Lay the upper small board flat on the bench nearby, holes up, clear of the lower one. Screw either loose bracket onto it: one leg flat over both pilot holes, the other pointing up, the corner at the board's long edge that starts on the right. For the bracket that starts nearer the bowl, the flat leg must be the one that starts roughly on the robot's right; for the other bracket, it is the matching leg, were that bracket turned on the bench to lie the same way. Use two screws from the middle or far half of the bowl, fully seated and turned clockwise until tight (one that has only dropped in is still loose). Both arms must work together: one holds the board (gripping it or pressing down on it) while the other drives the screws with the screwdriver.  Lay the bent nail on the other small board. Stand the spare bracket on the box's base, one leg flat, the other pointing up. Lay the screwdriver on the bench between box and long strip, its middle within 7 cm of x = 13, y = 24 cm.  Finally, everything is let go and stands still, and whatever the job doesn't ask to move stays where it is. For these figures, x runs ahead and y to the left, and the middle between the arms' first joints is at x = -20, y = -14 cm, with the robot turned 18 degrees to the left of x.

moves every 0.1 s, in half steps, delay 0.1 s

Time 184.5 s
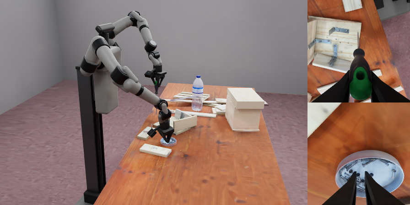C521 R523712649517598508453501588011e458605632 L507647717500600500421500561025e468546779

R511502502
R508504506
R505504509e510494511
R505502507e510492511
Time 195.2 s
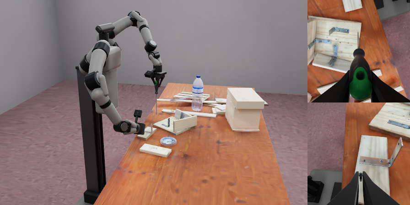C521 R483701672529542586595500468005e427609616 L507647717500600500421500561025e468546779

R499502503510516499495
R504500501509518497495
R506498498505512496495
R503498497
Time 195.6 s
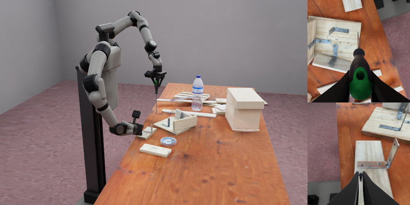C521 R482702674537536585592501460005e425612616 L507647717500600500421500561025e468546779

R504496494
R506496494
R508494493
R507494495
R504498494
R503498497
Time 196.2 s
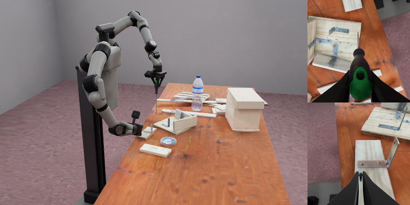C521 R482702673538536585591501459005e425612616 L507647717500600500421500561025e468546779

hold
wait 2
R510504518503500501495
R518508532
R520506533
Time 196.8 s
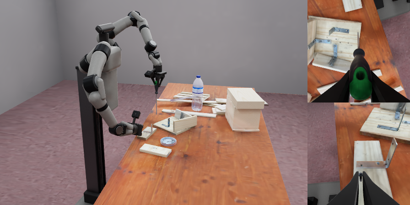C521 R484702675538536585591500459005e426613616 L507647717500600500421500561025e468546779

R518508532504500501495
R514510527
R514508527505500502495
R511508519
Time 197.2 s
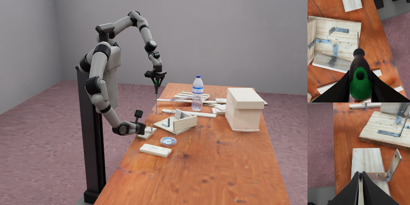C521 R487702680538533586591501459005e428616617 L507647717500600500421500561025e468546779

R510508516
R506506517
R504504511
R502504506
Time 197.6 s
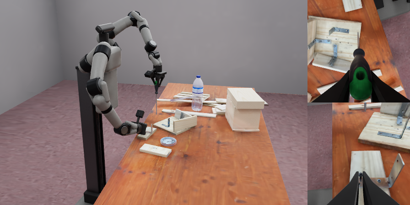C521 R488703682538533586591502459005e429617618 L507647717500600500421500561025e468546779

R500506506
R498508507
R498510507
R500510506
R502510506
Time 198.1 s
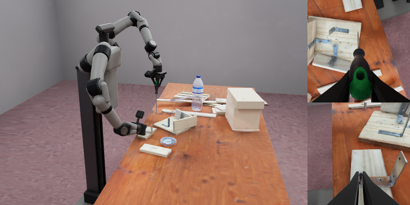C521 R487704682538533586591503458005e429618618 L507647717500600500421500561025e468546779

R503506508
R501504508
R499504509
R498504507
R500502506
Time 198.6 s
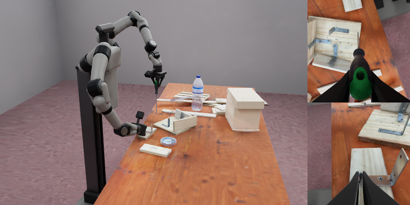C521 R487705682538533586591503458005e429619618 L507647717500600500421500561025e468546779

R502502506
R501502504
hold
hold
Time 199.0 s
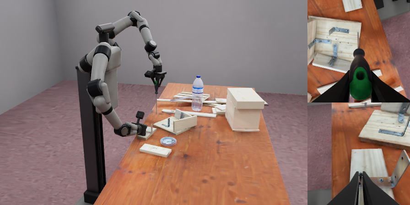C521 R488705682538533586591503459005e429619619 L507647717500600500421500561025e468546779

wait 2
R499502503
R496504501
R498506501
R500506500
hold
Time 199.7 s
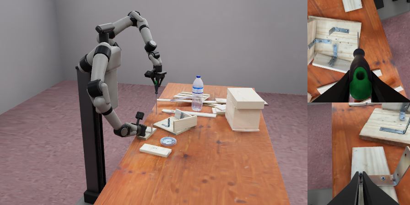C521 R487706683538534586591503459005e429619619 L507647717500600500421500561025e468546779

hold
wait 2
R499502498
hold
R498502501
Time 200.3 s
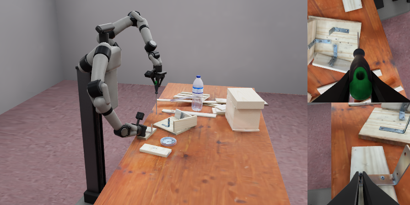C521 R487707682538534586591503458005e429620619 L507647717500600500421500561025e468546779

R497502503
R499504503
R500504500
R500502500
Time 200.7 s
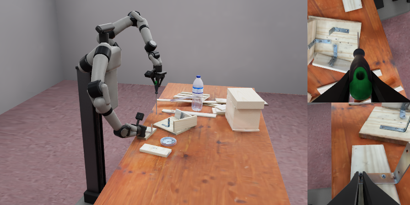C521 R487708682538534586591503458005e429621619 L507647717500600500421500561025e468546779

R499502503
R499504503
R499504503
R497502503
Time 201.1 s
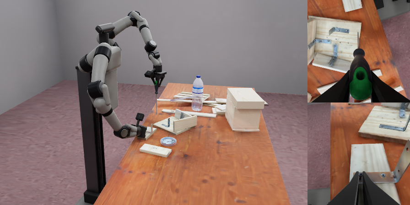C521 R487708682539534586591503458005e430621619 L507647717500600500421500561025e468546779

hold
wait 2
R499500503503498501514
hold
hold
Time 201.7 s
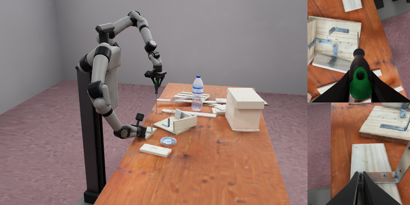C521 R487709683538533586591503459016e430622620 L507647717500600500421500561025e468546779

R500498500500500500492
R500498500500500500491
R501500497500502500495
hold
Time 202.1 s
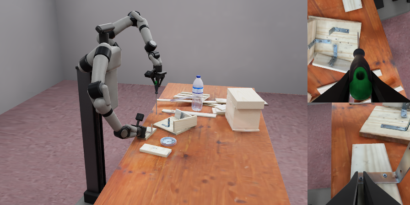C521 R487709683538533586591503459007e430622620 L507647717500600500421500561025e468546779

hold
hold
R499500498500500500505
R499500498500500500505
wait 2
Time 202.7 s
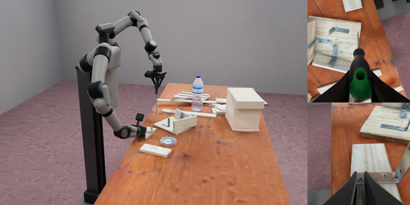C521 R487709683538533586591503459010e430622619 L507647717500600500421500561025e468546779

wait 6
R496496489498500501500
R492492477
R495492462485494505500
R500492458475488507500
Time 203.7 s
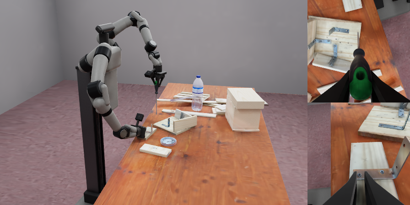C521 R486708679537536586591503459010e429619619 L507647717500600500421500561025e468546779

R506490468482492502500
R503496473482492502489
R492506477479490507489
R495502479483490506500
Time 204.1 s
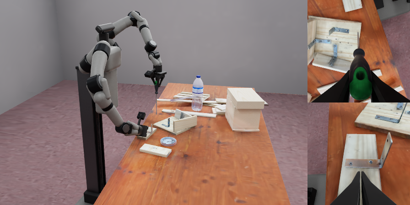C521 R487707674531548582593501464000e430612617 L507647717500600500421500561025e468546779

R502504482490494501500
R499512492494496502500
R496512499
R494514500
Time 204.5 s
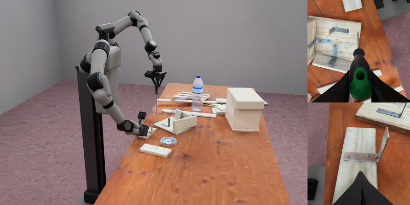C521 R488707671529552580594500466000e430610617 L507647717500600500421500561025e468546779

R495514504
R493516505
R497510503
R501510502
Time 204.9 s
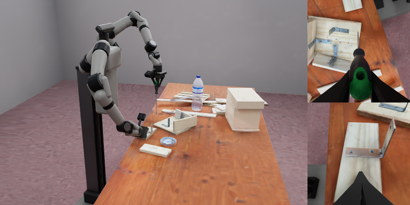C521 R487709672529553580594501466000e431611617 L507647717500600500421500561025e468546779

R501512502
R497508503
R495508504
R497506503
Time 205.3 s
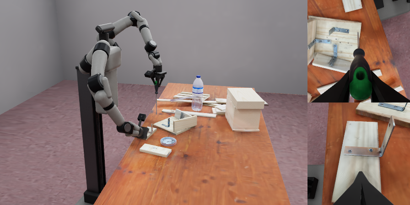C521 R488710671529552580594500466000e431612617 L507647717500600500421500561025e468546779

R495506504
R495506504
R497506503
R497506503
R495506504
R494510502
R494512502
R494512502
R496510499
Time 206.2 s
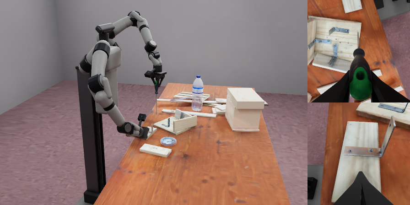C521 R488710672529552581594499467000e431612617 L507647717500600500421500561025e468546779

R497510497
R495510498
R495510498
R495510498
R495510498
R497510497
R497510497 L499502485499508498490e507498489
R495510498 L492512448503530497490e528498458
R495510498 L475524401506558494490e550498419
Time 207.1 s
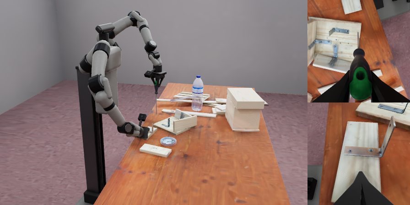C521 R489710672529551581594499467000e431613618 L506648715500600501426500567025e471546774

R494510496 L452534364505576496490e559504392
R494510496 L427542360502580499490e552512384
R494510496 L421542384501568502490e540516397
R495510498 L437530425501546502490e524514430
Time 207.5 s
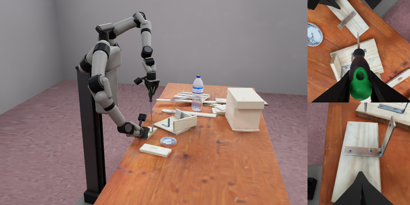C521 R489710672529551581594499467000e431613618 L496654692503600502463499593025e478547759

R495510498 L473514465500520500490e510508469
R494508496 L499502490
R494510496 L506498494
R495510498 L504498494
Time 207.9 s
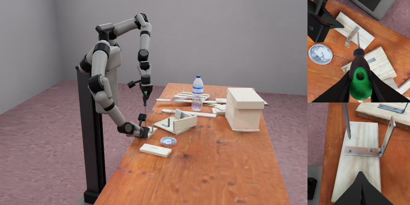C521 R489710672529551581594499467000e431613618 L490657685503600503477498597025e481548751

R494510496 L502500495
R494510496 L502498495
R494510496 L503498497
R494510496
R495510498
R495510498
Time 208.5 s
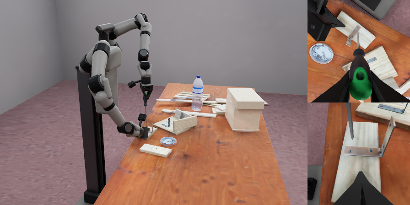C521 R489710672529551581594499467000e431613618 L491657685503600502477499597025e481548751

R494510496
R494510496 L496506499
R495510498 L493508498
R494510496 L491510499501500502490
R494510496 L492512501
R494510496 L492512503
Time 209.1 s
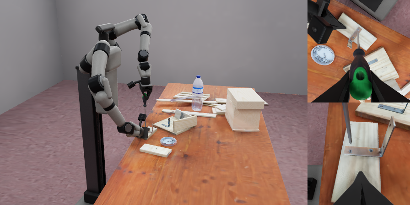C521 R489710672529551581594499467000e431613618 L490658684502600501478499598025e482549751

R494510496 L494510502
R494510496 L492510501
R495508498 L492508503
R495510498 L495506504
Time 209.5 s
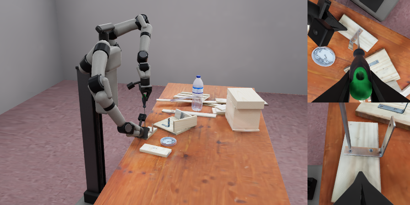C521 R489710672529551581594499467000e431613618 L489659683503600501478500598025e482549750

R494510496 L498504505
R494510496 L501506504
R494510496 L504508505
R494510496 L505508507
R495510498 L508508506
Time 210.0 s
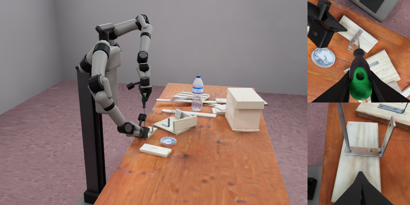C521 R489710672529551581594499467000e431613618 L489659683502600501478500597025e483550750

R495510498 L506510504
R494510496 L501512504
R494510496 L497510503
R495510498 L499508503
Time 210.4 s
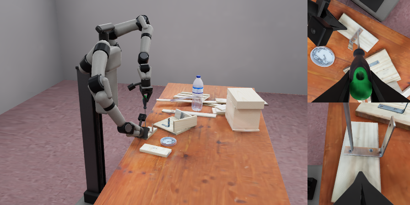C521 R489710672529551581594499467000e431613618 L490661683502600501478500597025e483551749

R494510496 L501506504
R494510496 L499504504
R495510498 L499504504
R494510496 L499504504
R494510496 L499502504
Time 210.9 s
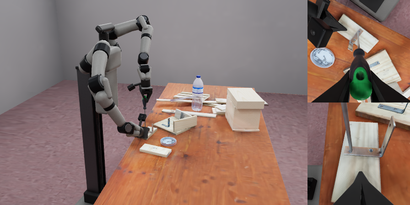C521 R489710672529551581594499467000e431613618 L490661683502600501478500597025e484551749

R495508498
R495510498
R494510496
R494510496
R494510496
R494510496 L494492500
R495510498 L486484503
R494510496 L488488502
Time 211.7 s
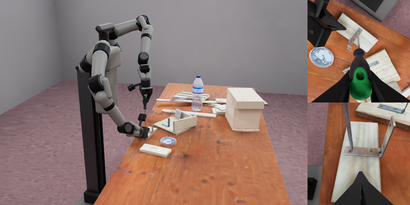C521 R489710672529551581594499467000e431613618 L489661684503600502478499597025e483551749

R495510498 L496494501
R494510496 L504498501
R494510496 L507500502
R495510498 L507502502
R494510496 L509502501
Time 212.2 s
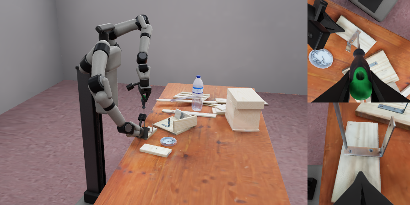C521 R489710672529551581594499467000e431613618 L489661684503600502478499597025e483550749

R494510496 L506504500
R495510498 L502506499
R494510496 L500506500
R494510496 L502506499
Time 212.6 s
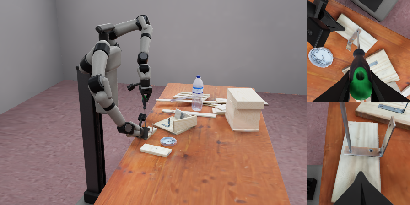C521 R489710672529551581594499467000e431613618 L490661685502600502477499597025e483550749

R494510496
R494510496
R495510498
R495510498
R494510496
R494510496
R495508498
R495510498
R494510496 L495492498
R496508495 L488482496
R495508498 L489484498
R494510496 L493490498
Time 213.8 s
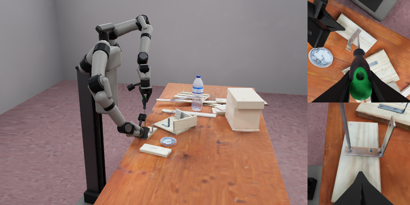C521 R489710672529551581594499467000e431613618 L489661684503600501478500597025e483550749

R494510496 L503498501
R494510496 L505500502
R495510498 L506502504
R494510496 L508502504
R494510496 L504504501
R495510498 L500506500
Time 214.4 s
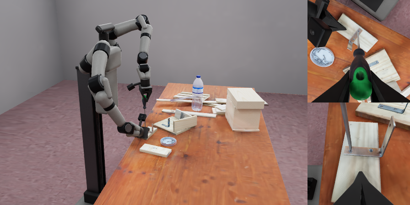C521 R489710672529551581594499467000e431613618 L490661684503600501477500597025e483550749

R494510496 L499506503
R494510496 L501506502
R494510496
R494508496
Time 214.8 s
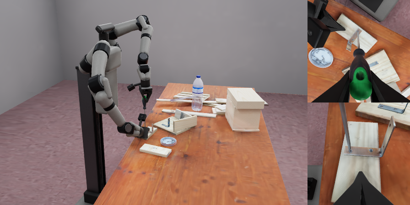C521 R489710672529551581594499467000e431613618 L490662684502600501477499597025e483551749

R494510496
R494510496
R494510496
R495508498
R494510496
R494510496
R494510496 L499502503
R495510498 L498502505
R494510496 L496504508
R494508496 L496504508
R495510498 L497504510
R494510496 L496506512
R494510496 L495508515
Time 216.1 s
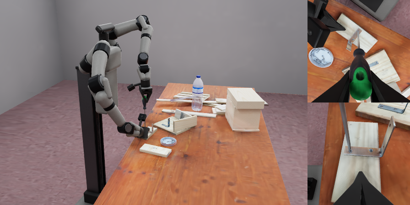C521 R489710672529551581594499467000e431613618 L490662684503600501477500597025e483551749

R494510496 L495508515
R495510498 L493508517
R494510496 L491510518
R494510496 L490512520
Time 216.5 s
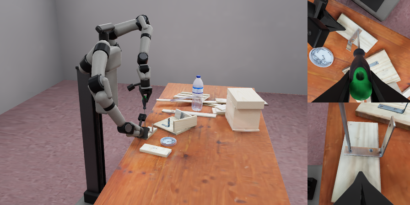C521 R489710672529551581594499467000e431613618 L490662685503600500478501597025e483550750

R495510498 L492512520
R494510496 L491508516505498502490
R494510496 L493508515506498504490
R494510496 L493508515
R494510496 L493508515
R494510496 L490508514
R494510496 L491508516
R494510496 L491508516
R494510496 L490508514
R494510496 L491510518
R494510496 L488512521
R494508496 L490512519505514502490
R494510496 L489512517505530502490
